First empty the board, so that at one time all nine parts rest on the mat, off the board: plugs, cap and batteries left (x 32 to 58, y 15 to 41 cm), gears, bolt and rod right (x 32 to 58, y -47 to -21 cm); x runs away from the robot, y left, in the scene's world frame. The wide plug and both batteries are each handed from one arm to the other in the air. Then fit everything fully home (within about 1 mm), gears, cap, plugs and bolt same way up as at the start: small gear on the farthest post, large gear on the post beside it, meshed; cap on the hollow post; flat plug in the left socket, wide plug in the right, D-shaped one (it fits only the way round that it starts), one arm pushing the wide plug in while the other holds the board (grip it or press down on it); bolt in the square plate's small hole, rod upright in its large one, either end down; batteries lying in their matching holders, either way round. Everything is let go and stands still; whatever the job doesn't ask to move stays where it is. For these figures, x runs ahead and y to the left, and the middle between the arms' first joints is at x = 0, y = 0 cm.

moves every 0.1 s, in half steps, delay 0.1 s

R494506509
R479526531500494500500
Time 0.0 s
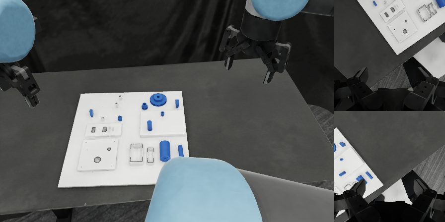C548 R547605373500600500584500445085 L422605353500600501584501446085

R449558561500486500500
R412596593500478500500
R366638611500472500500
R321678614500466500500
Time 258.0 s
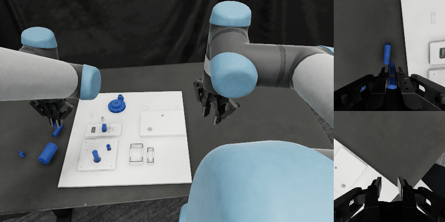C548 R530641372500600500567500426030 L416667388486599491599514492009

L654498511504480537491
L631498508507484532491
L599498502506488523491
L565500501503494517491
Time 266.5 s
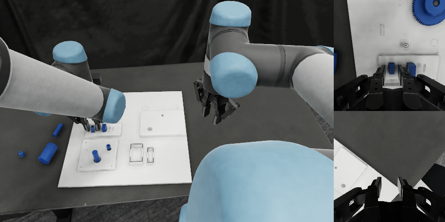C548 R530641372500600500567500426030 L440676390500600499600500505024

L500454502
L500458502
L500466502
L500476502
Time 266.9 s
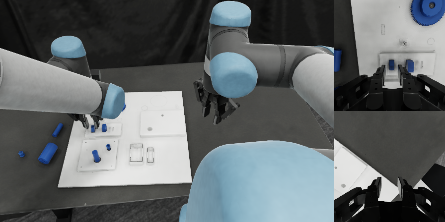C548 R530641372500600500567500426030 L440672390500600499600500505024

L500484502
L500490502
L500492502
L500494502
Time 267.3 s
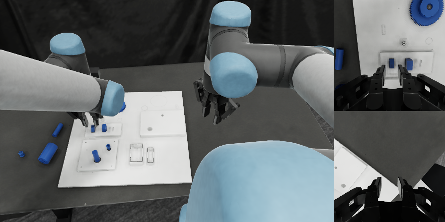C548 R530641372500600500567500426030 L440670390500600499600500505024

L500496502
hold
hold
hold
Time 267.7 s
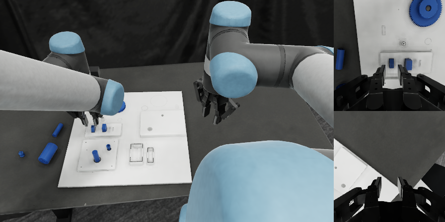C548 R530641372500600500567500426030 L440669390500600500600500505024

hold
L490502498
L464502494500504500500
L427502486500510500500
L385504473500516500500
L347504456500520500500
L318506437500524500500
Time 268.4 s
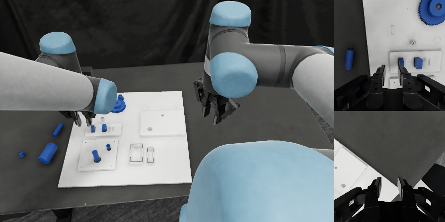C548 R530641372500600500567500426030 L432669389501600500600499501024

L302506420500528500500
L299508406500528500500
L308508397500528500500
L329508396500526500500
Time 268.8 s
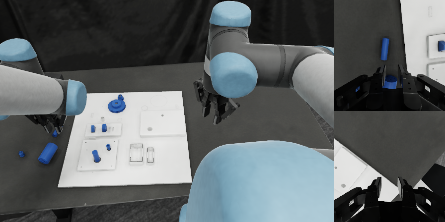C548 R530641372500600500567500426030 L409669382501600500600499490024

L358508403500522500500
L397506422500518500500
L434506446498512500500
L463504465498506500500
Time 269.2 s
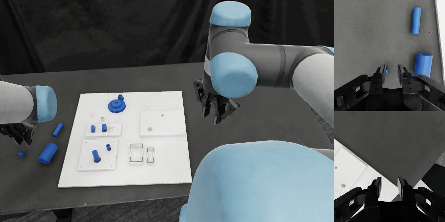C548 R530641372500600500567500426030 L391670371501600500598500481024

L483504481
L492504487
L497504491
L499504492
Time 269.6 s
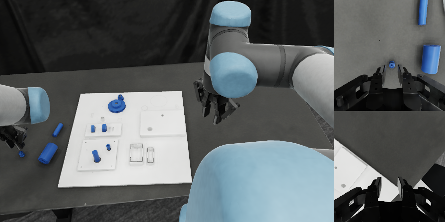C548 R530641372500600500567500426030 L388670368501600500598500479024

L501504494
L501504494
L503502496
hold
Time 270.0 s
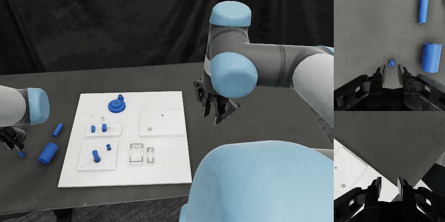C548 R530641372500600500567500426030 L388670367501600500598499479024

hold
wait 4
L499518504
L499550504
L500568502
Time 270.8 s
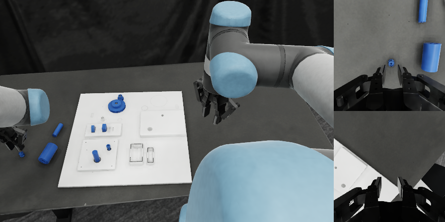C548 R530641372500600500567500426030 L388671367501600500598499479024

L500562500
L500546498
L500528498
L500516498
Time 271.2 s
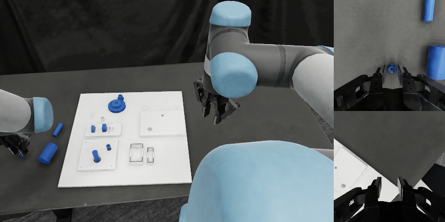C548 R530641372500600500567500426030 L388677368501600500598499479024

L500508498
hold
hold
L500496500
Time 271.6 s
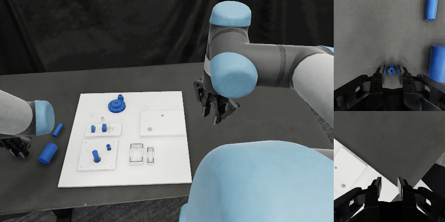C548 R530641372500600500567500426030 L388679367501600500598499479024

L500496500
L500496500
L500494502
L500494502
L500496502
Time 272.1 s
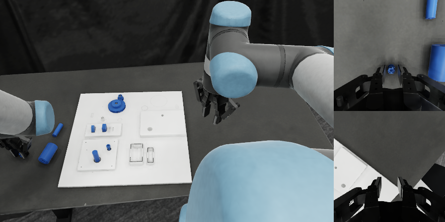C548 R530641372500600500567500426030 L388679367501600499598499479024

L499496504
L499498504
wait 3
L500500500500500500491
L500500498500500500491
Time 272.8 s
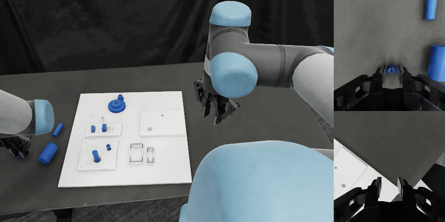C548 R530641372500600500567500426030 L388679367501600500598499479024

L500500498500500500476
L500500498500500500477
L500500498500500500485
L500502498500500500486
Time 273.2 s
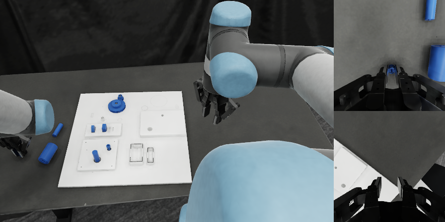C548 R530641372500600500567500426030 L388679367501600500598499479013

L500502498500500500488
L500502498500500500488
L500502498500500500488
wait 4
L500488498
L500476498
L500466498
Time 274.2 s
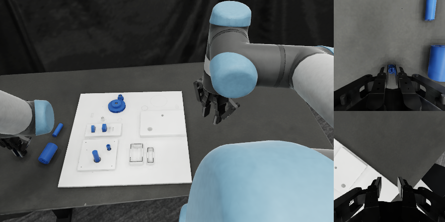C548 R530641372500600500567500426030 L388678367501600500598499479012

L500458500
L500452502
L499448504
L499446504
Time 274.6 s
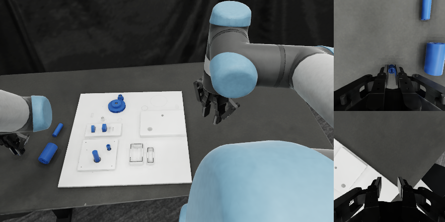C548 R530641372500600500567500426030 L388674367501600499598499479012

L499454506
L499466506
L499478506
L499486506
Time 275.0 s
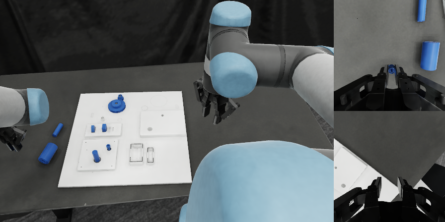C548 R530641372500600500567500426030 L388669367501600499598499479012

L499490504
L499494504
L499496504
hold
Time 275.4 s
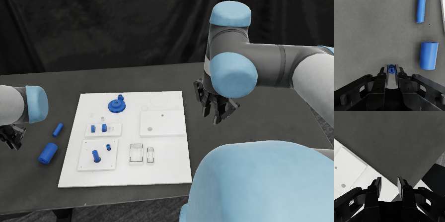C548 R530641372500600500567500426030 L388668367501600500598499479012

hold
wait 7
L519502517502500500490
L572504569508500501490
L653504631516500499490
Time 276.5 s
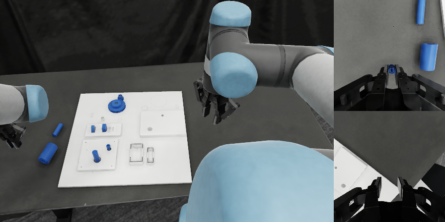C548 R530641372500600500567500426030 L389668368501600500598499479012

L744502680525500496490
L715500655523500496490
L766500656524500492490
L701500606517500493490
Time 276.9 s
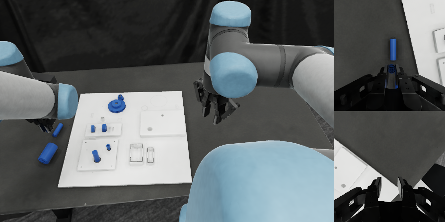C548 R530641372500600500567500426030 L410668386501600508598500479012

L723500596518500489490
L695498573514500490490
L648498551512500492490
L598498531507500495490
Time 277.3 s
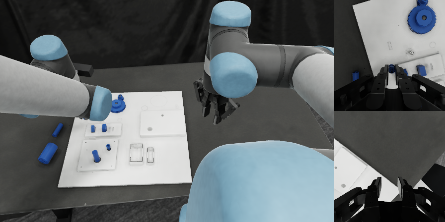C548 R530641372500600500567500426030 L436668398505599515598498479012

L554498517
L527498509
L513498506
L506498503
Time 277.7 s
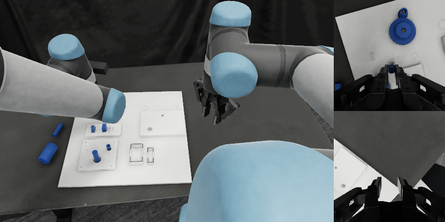C548 R530641372500600500567500426030 L445668400507598518598497479012

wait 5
L498504500
L498510500
L500512500
L498514500
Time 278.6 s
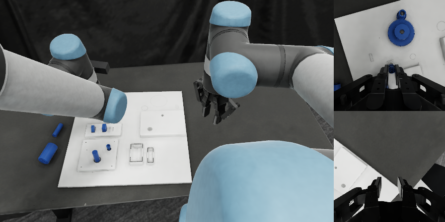C548 R530641372500600500567500426030 L446668401507598518598497479012

L498516498
L498516498
L497516495
L497516495
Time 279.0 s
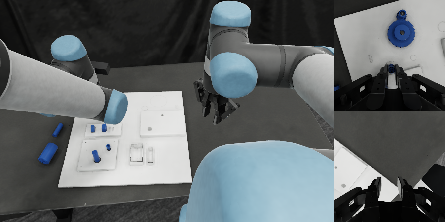C548 R530641372500600500567500426030 L446669401507598518598497479012

L497516495
L497514493
L497512493
L497512493
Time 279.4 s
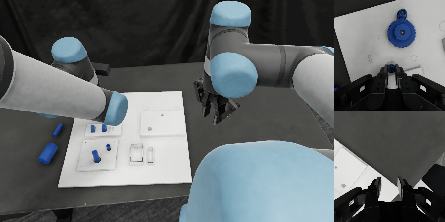C548 R530641372500600500567500426030 L446671402507598518598497479012

L497512493
L497512493
L497512495
L497510495
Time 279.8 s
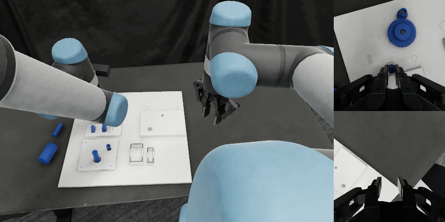C548 R530641372500600500567500426030 L446671402507598518598497479012

L497510495
L499508496
L498508498
L498506498
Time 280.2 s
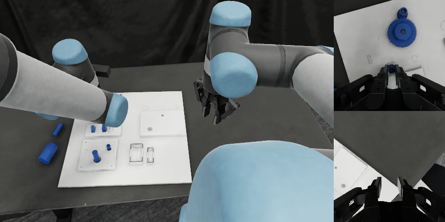C548 R530641372500600500567500426030 L446672402507598518598497479012

L498506500
L500506500
L500508500
L498508500
L498508498
L498508498
L498508498
L498506498
L499506496
L499506496
L499506496
L499506496
L499506496
L499506496
L499506496
L499506496
L499506496
L497502495
L497492491
L495488491
L497488491
L497490493
L497494493
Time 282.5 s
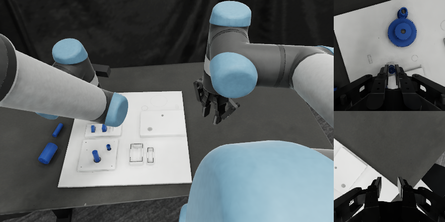C548 R530641372500600500567500426030 L446672401507598518598497479012

L499496496
L499496496
L499498496
hold
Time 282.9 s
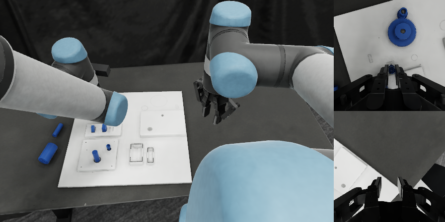C548 R530641372500600500567500426030 L446671401507598518598497479012

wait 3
L498504500
L498506500
L498506500
L498506500
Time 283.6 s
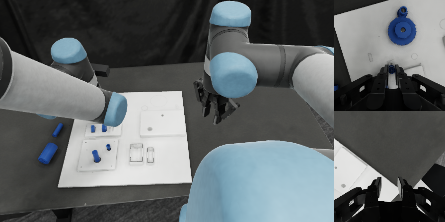C548 R530641372500600500567500426030 L445671401507598518598497479012

L500508500
L500508500
L500510500
L500508500
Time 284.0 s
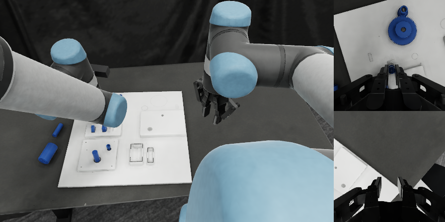C548 R530641372500600500567500426030 L445671401507598518598497479012

L500508500
L500508500
L500506502
L501506504
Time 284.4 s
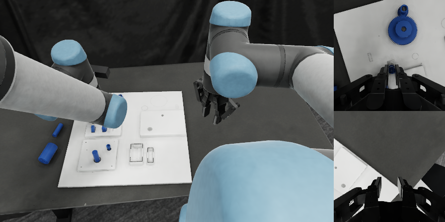C548 R530641372500600500567500426030 L445672400507598518598497479012

L501504504
L501504506
L503504507
L503504507
L503506505
L501506504
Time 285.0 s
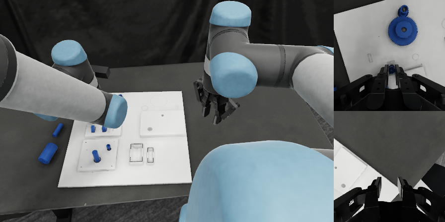C548 R530641372500600500567500426030 L445672401507598518598497479012

L500500500
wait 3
L500498500506500499490
L500494500517500497490
L500492498521500495490
L500492498519500495490
L502494500515500496490
L502494500509500497490
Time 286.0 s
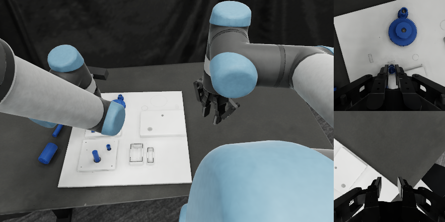C548 R530641372500600500567500426030 L445672401508597524598497479012

L502496502
L502496502
L502496502
L502496502
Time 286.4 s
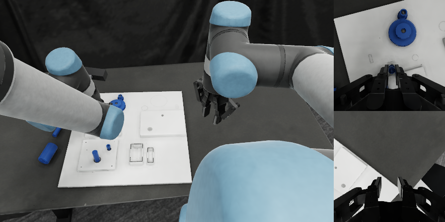C548 R530641372500600500567500426030 L445672401509596527598497479012

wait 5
L502502500
L502504500
L502504500
L500506500
L500508500
L500508500
L500510500
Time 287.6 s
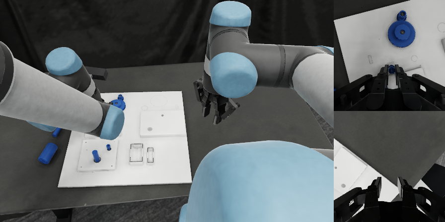C548 R530641372500600500567500426030 L445671401509596528598497479012

L498510500
L498510500
L498508498
L498508498
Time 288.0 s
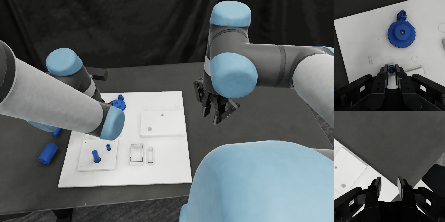C548 R530641372500600500567500426030 L445672401509596528598497479012

L498506498
L498506498
L498506498
L498504498
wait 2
